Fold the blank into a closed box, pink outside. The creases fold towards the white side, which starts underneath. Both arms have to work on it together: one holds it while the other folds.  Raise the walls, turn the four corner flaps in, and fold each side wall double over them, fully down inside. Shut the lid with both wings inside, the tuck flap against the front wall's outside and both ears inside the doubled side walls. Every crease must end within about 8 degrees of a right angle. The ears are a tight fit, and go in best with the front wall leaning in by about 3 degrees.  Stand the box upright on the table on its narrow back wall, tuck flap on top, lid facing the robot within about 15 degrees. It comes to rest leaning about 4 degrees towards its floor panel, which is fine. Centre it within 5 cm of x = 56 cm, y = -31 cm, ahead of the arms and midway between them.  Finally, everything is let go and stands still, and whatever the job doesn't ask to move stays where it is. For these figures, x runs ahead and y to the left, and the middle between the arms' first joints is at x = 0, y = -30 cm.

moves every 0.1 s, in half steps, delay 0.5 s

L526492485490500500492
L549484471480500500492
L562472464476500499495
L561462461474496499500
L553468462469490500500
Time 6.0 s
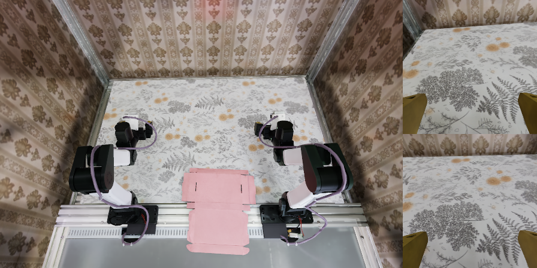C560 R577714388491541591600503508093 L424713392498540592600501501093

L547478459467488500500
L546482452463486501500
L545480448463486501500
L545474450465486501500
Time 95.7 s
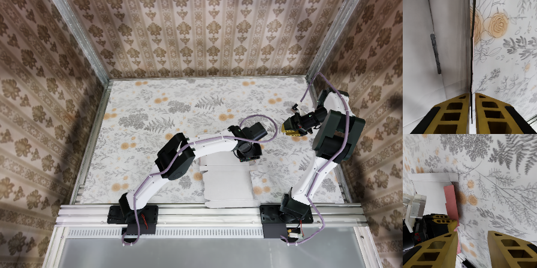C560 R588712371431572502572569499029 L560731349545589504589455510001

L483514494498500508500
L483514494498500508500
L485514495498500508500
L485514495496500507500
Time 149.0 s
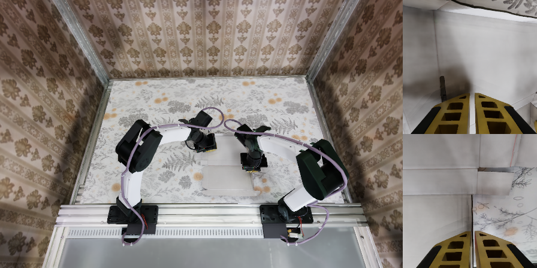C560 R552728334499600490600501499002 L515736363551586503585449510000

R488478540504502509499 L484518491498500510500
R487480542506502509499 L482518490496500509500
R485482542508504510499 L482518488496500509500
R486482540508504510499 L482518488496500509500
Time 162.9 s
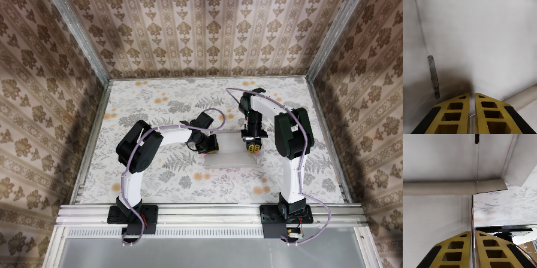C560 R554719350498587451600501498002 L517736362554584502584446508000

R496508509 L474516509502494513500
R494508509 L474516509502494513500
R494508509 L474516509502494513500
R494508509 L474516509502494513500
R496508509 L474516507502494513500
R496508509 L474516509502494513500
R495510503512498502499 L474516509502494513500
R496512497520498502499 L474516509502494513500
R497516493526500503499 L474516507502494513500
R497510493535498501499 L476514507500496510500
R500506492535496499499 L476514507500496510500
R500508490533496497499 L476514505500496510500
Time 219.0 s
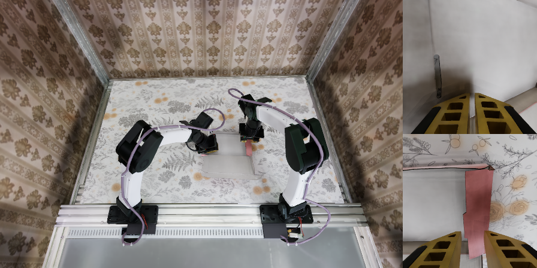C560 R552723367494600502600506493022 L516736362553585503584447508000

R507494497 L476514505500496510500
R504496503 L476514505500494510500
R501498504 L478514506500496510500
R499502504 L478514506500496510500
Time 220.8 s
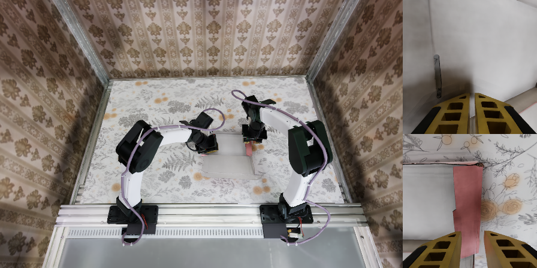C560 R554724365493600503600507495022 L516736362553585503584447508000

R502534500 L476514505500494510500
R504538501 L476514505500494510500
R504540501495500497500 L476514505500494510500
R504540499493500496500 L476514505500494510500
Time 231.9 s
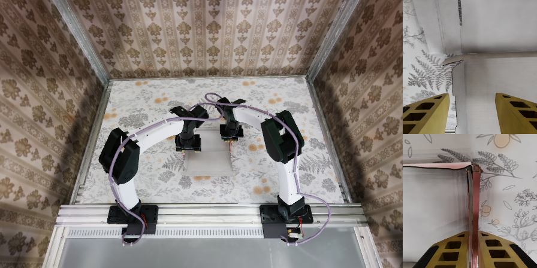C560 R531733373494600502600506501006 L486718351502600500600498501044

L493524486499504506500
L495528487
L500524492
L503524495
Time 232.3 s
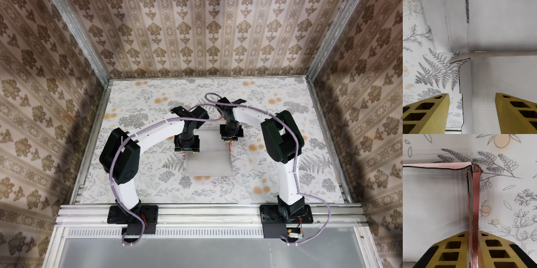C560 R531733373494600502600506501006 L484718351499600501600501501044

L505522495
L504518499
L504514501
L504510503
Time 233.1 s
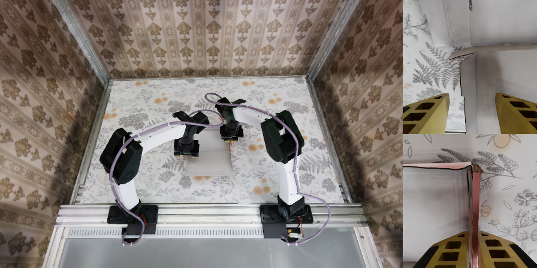C560 R531733373494600502600506501006 L483722348496600499600504499044

hold
hold
L502500500
hold
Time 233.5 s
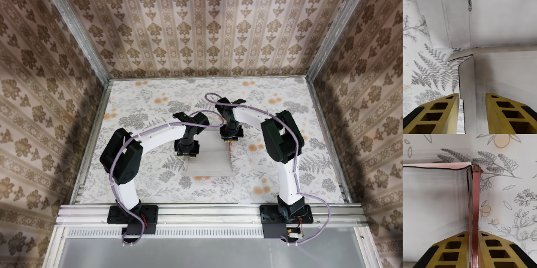C560 R531733373494600502600506501006 L484724348496600500600504499003

hold
hold
hold
hold
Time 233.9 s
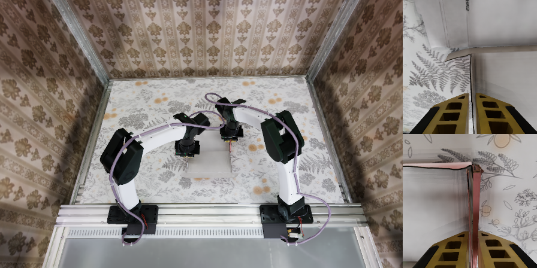C560 R531733373494600502600506501005 L484724348496600500600504499002

hold
L502500500500500500526
L502500500500500500526
L502498500500500500517
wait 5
L502472513
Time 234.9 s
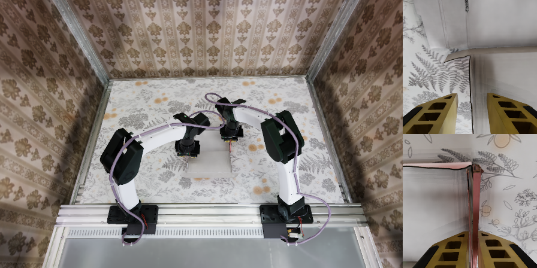C560 R531733373494600502600506501005 L484724348497600501600503499026

L501446527
L491444514498494489500
L471460490496488481500
L455476460489482473500
L462470454491480462500
L479462461497478453500
L488466467500478451500
L492470470498478449500
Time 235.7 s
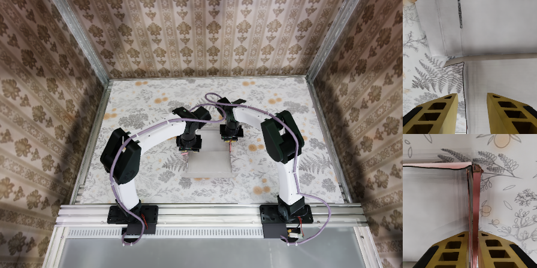C560 R531733373494600502600506501005 L484718352500600503600500501026

L494472470498476449500
L503476464497474446500
L513480456497474444500
L522482451497474442500
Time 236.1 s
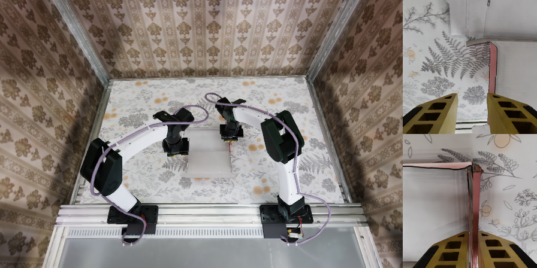C560 R531733373494600502600506501005 L475715344513599500598487511026

L524480452499474443500
L526478473499480455500
L527476479501482457500
L526480485500484459500
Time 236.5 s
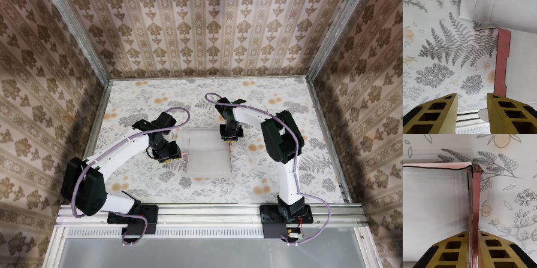C560 R531733373494600502600506501005 L471713338532595502592469524026

L519484477500484461500
L520480484499486465500
L526482495500492471500
L528490504500496478500
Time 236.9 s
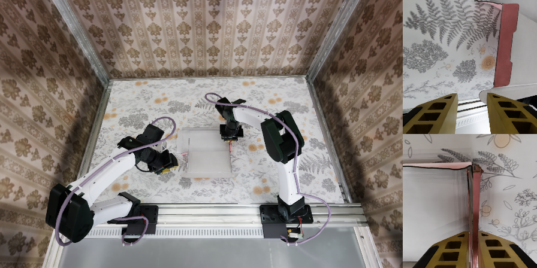C560 R531733373494600502600506501005 L471712331548588506582453533026

L527496506502496482500
L527498506501498484500
L527498506501498486500
L525492507503500486500
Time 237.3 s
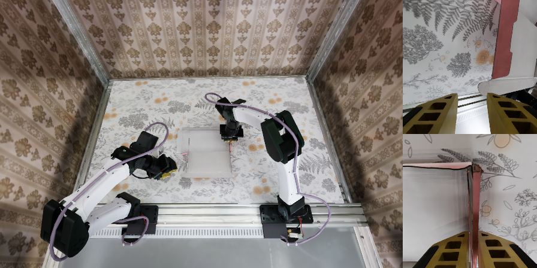C560 R531733373494600502600506501005 L472713327556582508574445538026

L521492506503500486500
L517492506502500488500
L516492503500500488500
L516490503500500488500
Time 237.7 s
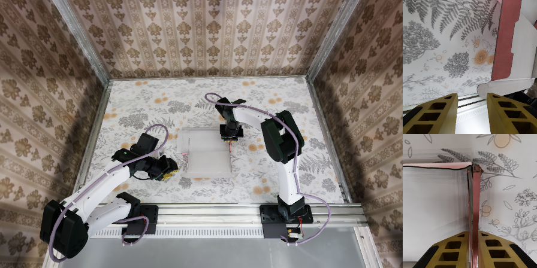C560 R531733373494600502600506501005 L473714327558581509572444540026

L516490503500500488500
L514490503500500490500
L510492502500500492500
L506494501
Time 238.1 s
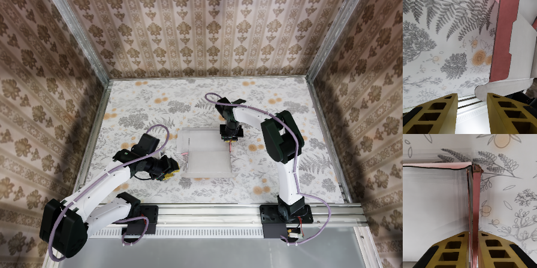C560 R531733373494600502600506501005 L474714327559581510572443539026

L504498501
L500500498
hold
hold
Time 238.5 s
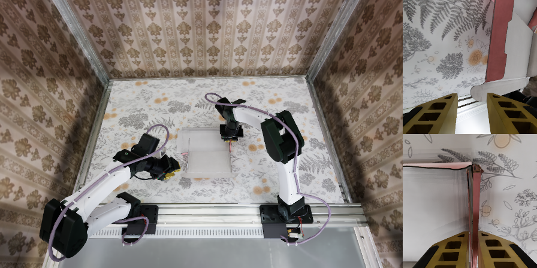C560 R531733373494600502600506501005 L475713328562578510570440540026

hold
hold
L503506495508502500505
L506512489516504499505
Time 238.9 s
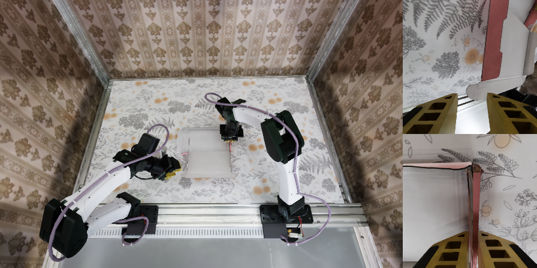C560 R531733373494600502600506501005 L476713328563577509569439540026

L509514487523506497500
L509512496529504498500
L506506509525500499500
L503502517518496502500
L512496523512494502500
L522496521509494504500
L531498517507494504500
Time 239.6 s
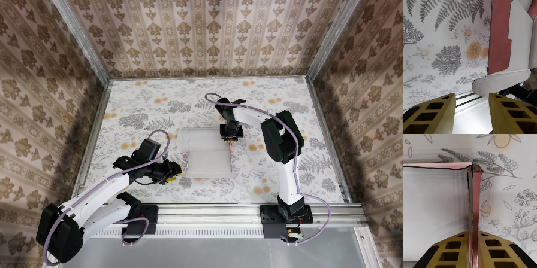C560 R531733373494600502600506501005 L477716323566575511569435532030

L532496521508492502500
L523494525508490502500
L514492529510490502500
L507490528510490502500
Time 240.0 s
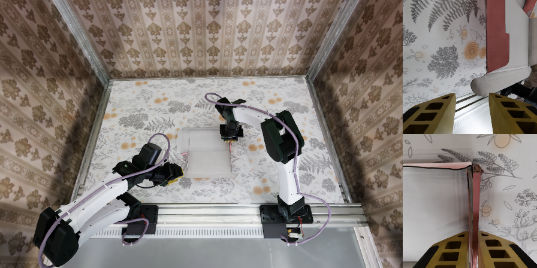C560 R531733373494600502600506501005 L480715322567573513568432528030

L505488526510492502500
L503488523510494502500
L503488523510494502500
L504488521508496500500
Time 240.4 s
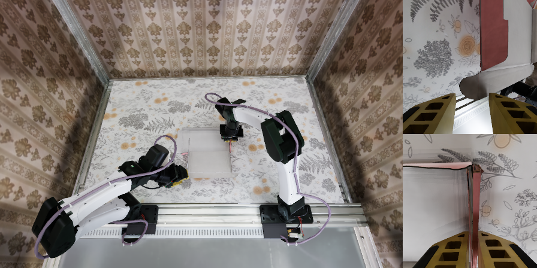C560 R531733373494600502600506501005 L484717322566574511569434529030

L502486519508496500470
L499486514506498499470
L498488512504498499489
L494490511
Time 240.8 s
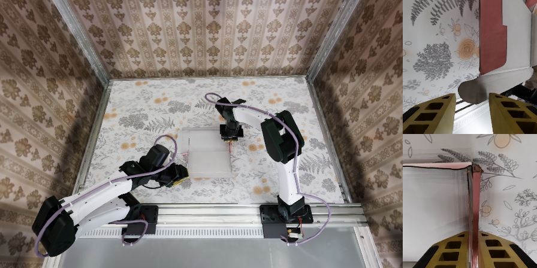C560 R531733373494600502600506501005 L484717323565575514569434529030

L493488513
L491488514
L492492511
L493496507
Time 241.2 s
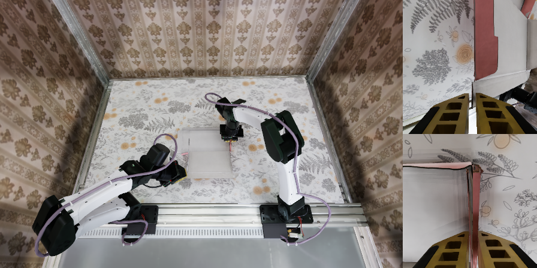C560 R531733373494600503600506501005 L484716324565574515569434529002

L493498505
L493498505
L493498505501506515500
L495498503501510527500
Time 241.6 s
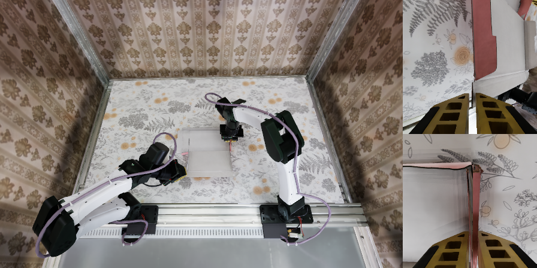C560 R531733373494600503600506501005 L484715326566574516568433528002

L496502501501514537500
L494508499504516542500
L490512498505516544500
R497502495 L487510502507516544500
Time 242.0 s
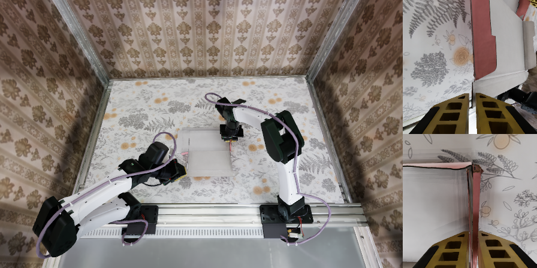C560 R531733373494600503600506501005 L484714326566574516568433528002

R497500495 L489508502507516544500
R497500495 L489508502507518544500
R498500498 L489508502507518544500
L489506502508518542500
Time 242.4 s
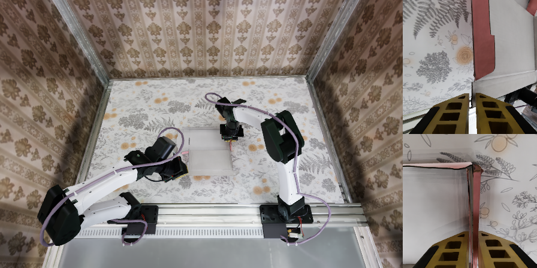C560 R532733373495600503600505501005 L484714326553584510581446525002

L489506502508518542500
L491504502507518544500
L491504502506512532500
L489504504506508520500
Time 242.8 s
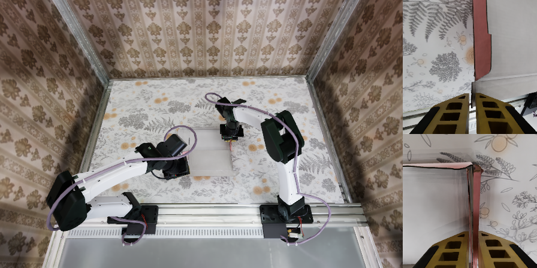C560 R532733373495600503600505501005 L484715326533594507593466516001

L491504504504504509500
L491502502505504507500
L491502502505504507500
L491502502505504507500
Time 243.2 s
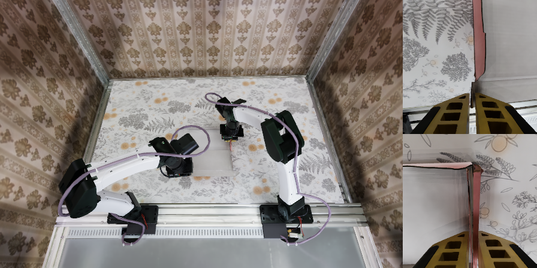C560 R532733373495600503600505501005 L484715325517598506598483509001

L491502502505502507500
L494502501503502507500
L494502501
L494504499
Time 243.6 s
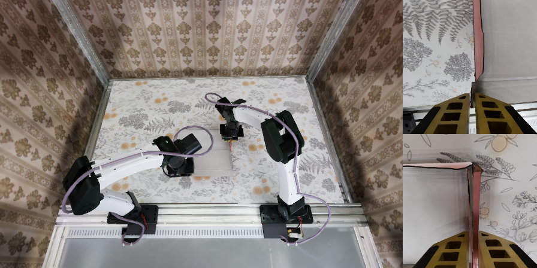C560 R532733373495600503600505501005 L484715326516599506598483508001

L496504499
L496504497
L496504497
L496502497
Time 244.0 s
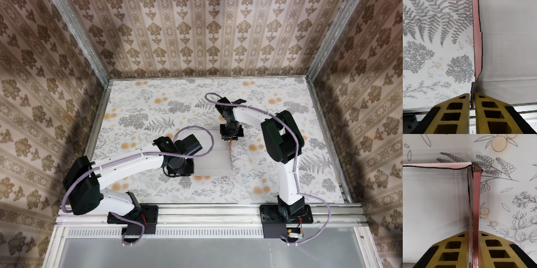C560 R532733373495600503600505501005 L484715326514599508599485507001

L496502497
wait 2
L498502500498498500524
L500502500498500500524
L501502496498500500516
L503500495
L503500495
L503500496
L503500495
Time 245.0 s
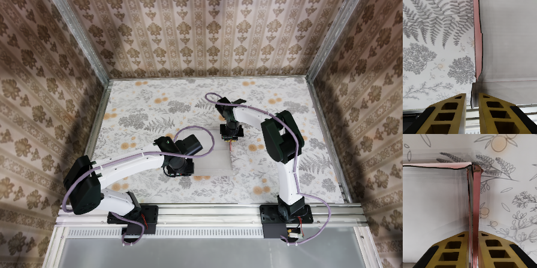C560 R532733373495600503600505501005 L483715327512599509599487506023

L503500495
L497472495
L491444496
L484448507493486494527
L474468515489472496527
L463492519482462496514
L468500518481458494500
L478500520481456492500
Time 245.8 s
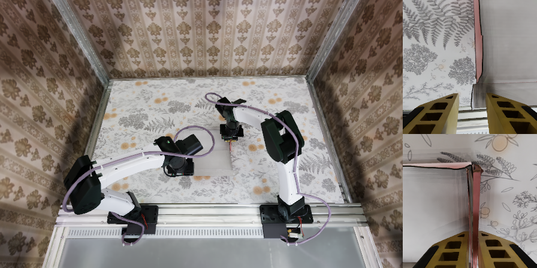C560 R532733373494600503600506501005 L484713327513599510599487506023

L482504521479454492500
L485506522479454492500
L485506522479452492500
L487504524480452490500
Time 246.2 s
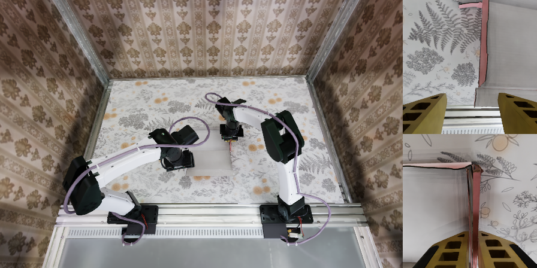C560 R532733373494600503600506501005 L479710333513599509596485522050

L487502526482452490500
L496510530480452490500
L506516532480452490500
L513520535480452490500
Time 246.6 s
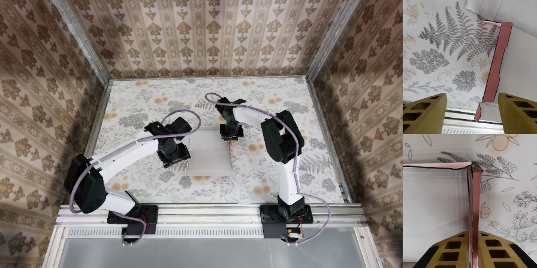C560 R532733373494600503600506501005 L475712338514599506588485544050

L516520540482450488500
L519518547484450487500
L521518549486448487500
L521520549484448487500
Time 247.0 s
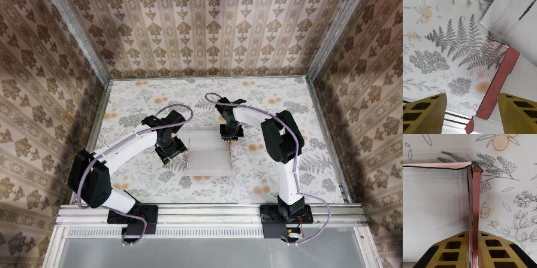C560 R532733373494600503600506501005 L471714344515599501575488565050

L519520547484448487500
L516512532488462489500
L517510528490464490500
L517508526490466490500
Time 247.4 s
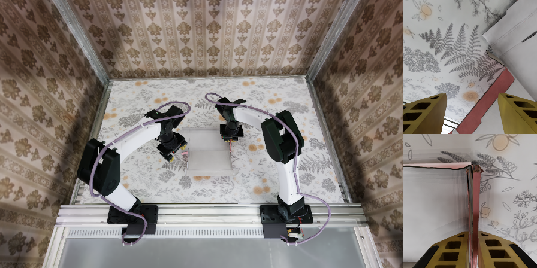C560 R532733373494600503600506501005 L472718350517598497558492581050

L514510529490466490500
L512510523489474492500
L512510513493482493500
L513512507495488493500
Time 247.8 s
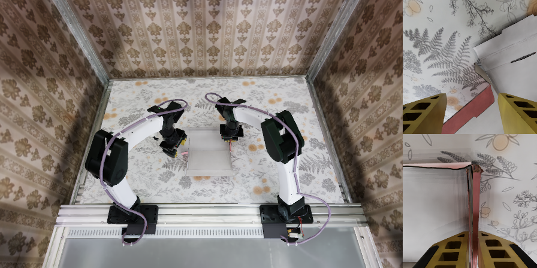C560 R532733373494600503600506501005 L472722355520598496541496591050

L512516502495492493500
L511522498495494495500
L509526496493496494500
L508524491493496496500
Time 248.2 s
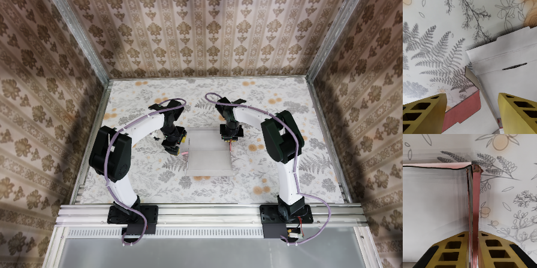C560 R532733373494600503600506501005 L473724359522597496529497596050

L505522487493496496500
L503518484491496496500
L501516484490496498500
L503516484490496498500
